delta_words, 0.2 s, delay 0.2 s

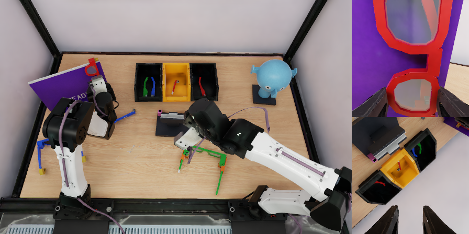R 54 712 413, -36 64 68, -75 -63 20, 25. L -313 847 641, -41 9 91, 91 2 41, 48. Camera 964, 1 87 50, 100 -1 0

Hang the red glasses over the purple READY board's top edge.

R right 2 down 4 near 1 tipnear 1 cw 1 tipleft 1 open 1 L down 1 near 1 tipaway 0 close 38
